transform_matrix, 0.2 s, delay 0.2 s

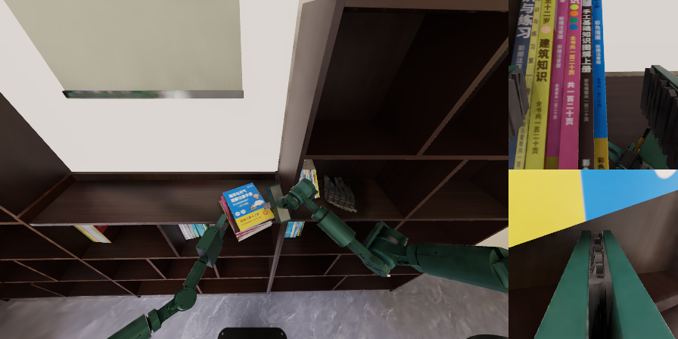R 578 -89 441, 59 11 -80, 75 29 60, 0. L 479 125 440, 94 -33 0, 0 -1 100, 60. Base. Camera 57 -2 1117, 75 0 -66, 0 -100 1
right matrix: -0.298 0.748 0.593 0.578 0.950 0.291 0.111 -0.089 -0.090 0.596 -0.798 0.441; gripper: 0.000
left matrix: 0.331 -0.002 0.944 0.479 0.944 -0.011 -0.331 0.125 0.012 1.000 -0.002 0.440; gripper: 0.060
base: 0.000 0.000 0.000

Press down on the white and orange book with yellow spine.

right matrix: -0.297 0.746 0.596 0.573 0.951 0.291 0.109 -0.077 -0.092 0.599 -0.796 0.439
left matrix: 0.331 -0.002 0.944 0.479 0.944 -0.011 -0.331 0.126 0.011 1.000 -0.002 0.439; gripper: 0.058
